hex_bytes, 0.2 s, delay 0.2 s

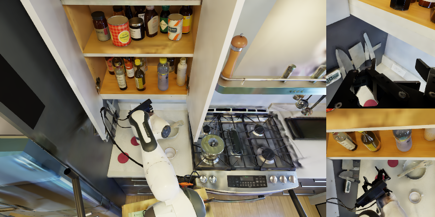R -175 911 686, -56 39 73, 76 -10 64, 78. Camera 1407, 0 80 60, 100 0 0

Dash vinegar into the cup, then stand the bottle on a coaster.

A197AB8716CC88488D1E2
